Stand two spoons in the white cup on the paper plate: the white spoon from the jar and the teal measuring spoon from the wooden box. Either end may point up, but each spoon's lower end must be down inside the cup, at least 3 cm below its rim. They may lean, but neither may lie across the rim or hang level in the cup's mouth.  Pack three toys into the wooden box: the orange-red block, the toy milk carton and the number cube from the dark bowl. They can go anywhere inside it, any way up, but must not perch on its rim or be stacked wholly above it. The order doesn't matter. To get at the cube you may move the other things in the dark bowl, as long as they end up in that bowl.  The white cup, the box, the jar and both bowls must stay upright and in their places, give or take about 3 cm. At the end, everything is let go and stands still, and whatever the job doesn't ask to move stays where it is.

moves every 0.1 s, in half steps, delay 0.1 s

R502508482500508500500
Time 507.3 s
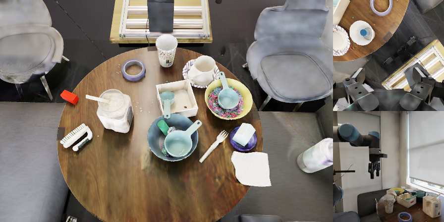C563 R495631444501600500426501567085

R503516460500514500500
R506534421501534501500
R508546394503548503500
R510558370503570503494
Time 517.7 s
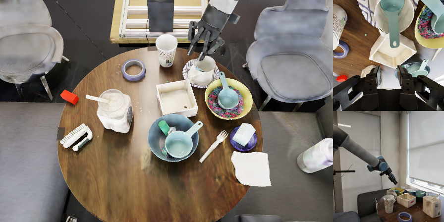C563 R523655380462584461571499430032

R368470439514530478500
R368478439516532476500
R368486439516534476500
R370488439517534475500
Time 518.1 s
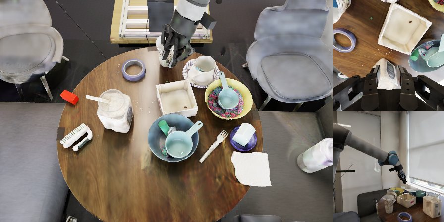C563 R497650368469593478555498416032

R370490439517534475500
R369492441519534473500
R368494439519534476500
R368494439519532476500
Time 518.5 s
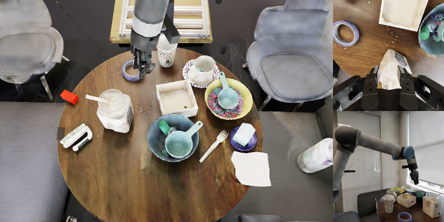C563 R474648357482598494536501407032

R368496439516530479500
R369496441513528479500
R382506448511524483500
R394514455510518487500
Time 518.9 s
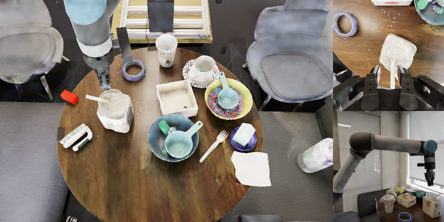C563 R451647346494600505520506402032

R431528472506512492500
R455538485503508494500
R484530498
R490514498
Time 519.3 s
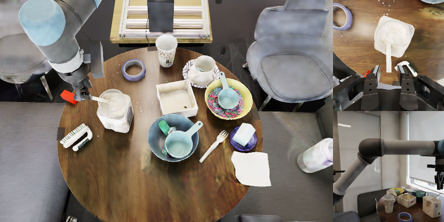C563 R443652343498600508515508401032

hold
hold
hold
hold
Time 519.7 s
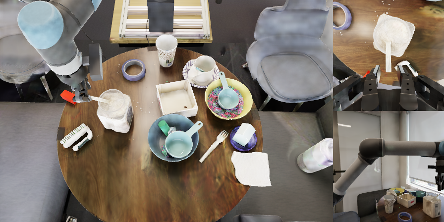C563 R442653342499600508514509401032

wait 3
R497514503
R497526503
R499536504
R500532503
R499528504
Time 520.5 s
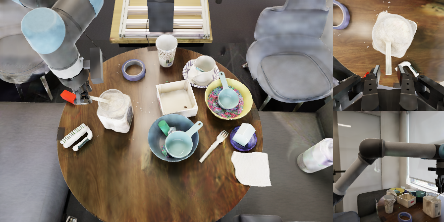C563 R442658343499600509514509401032

R499518501
R499510501
hold
hold
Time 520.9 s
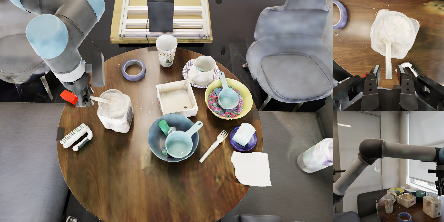C563 R441661343499600508514509401032

hold
R500498500500498500468
R500498500500498500468
R500498500500500500471
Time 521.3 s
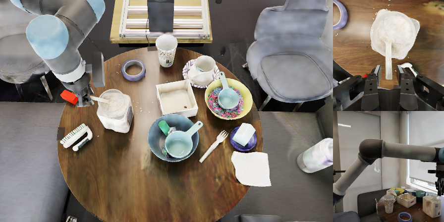C563 R441661343499600508515509401014

R500500500500500500487
R500500500500500500489
R500500500500500500489
R490482498500500500489
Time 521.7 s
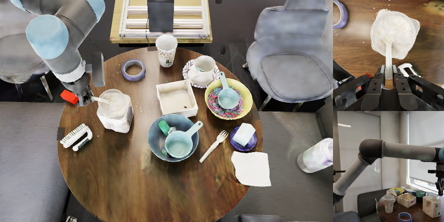C563 R441661343499600508515509401011

R480464497
R468444493
R465440493
R462436490
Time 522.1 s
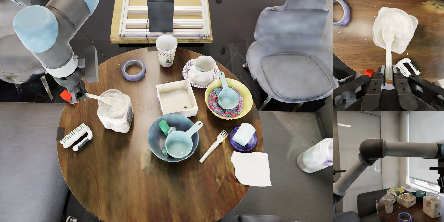C563 R437652342499600508515508401011

R462436490
R490426501500496503490
R518418516497492506490
R575428539493486510490
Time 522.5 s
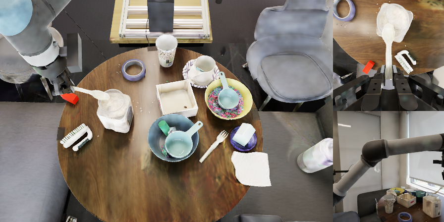C563 R433641342498600508516508402011

R608442551490482513490
R639464559489476517490
R642472559486472520490
R645490562484470521490
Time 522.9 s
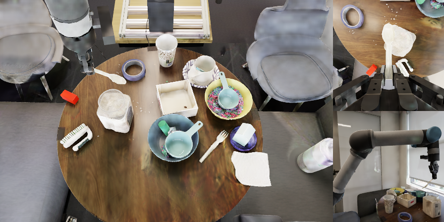C563 R455632352488599500529504404011

R644494564481470521490
R642506562483468522490
R644506561483468522490
R644512561483466522490
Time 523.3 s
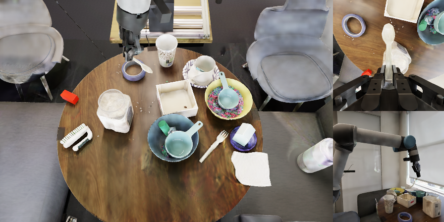C563 R480633364476596486546499411011

R642512562483468522490
R642514562483468522490
R644512564484470521490
R644512564486472520490
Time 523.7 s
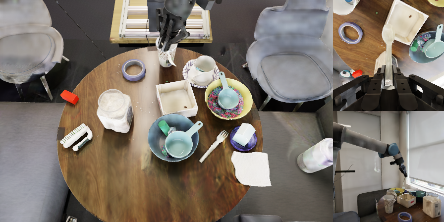C563 R503635373468591473561498421011

R644512564487474518490
R634514559487478515490
R625518556490480513490
R592524542491486508490
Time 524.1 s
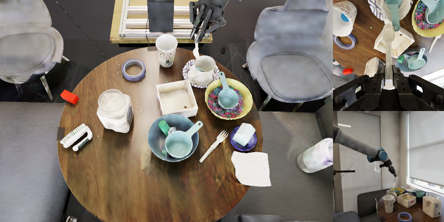C563 R527638384463584461572499431011

R566526530496490507490
R530520513
R515510507
hold
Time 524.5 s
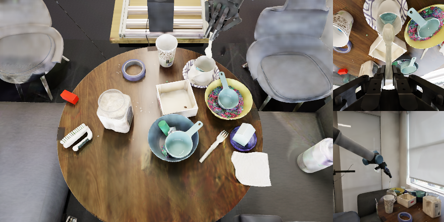C563 R537642389462582456576500435011

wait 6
R499516499
R497532497
R497550497
R497554497
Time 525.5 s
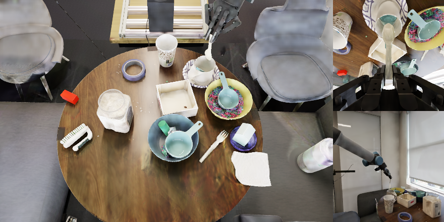C563 R538645389462582456576500435011

R499558499
R499558499
R497560500
R497558500
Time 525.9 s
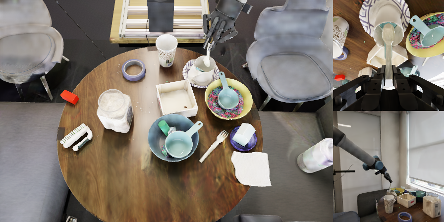C563 R538657389462582456576500435011

R497552500
R499546499
R499536499
R499530499
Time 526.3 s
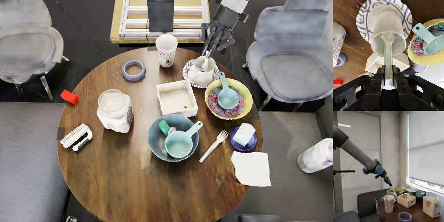C563 R538665389462582456576500435011

R499518499
R497510500
R497502500500502497514
R497502500500500497511
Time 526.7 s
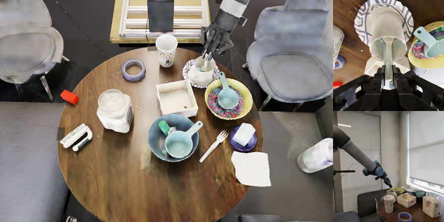C563 R538667389463582456576500435011

R499500499500500500511
hold
hold
hold
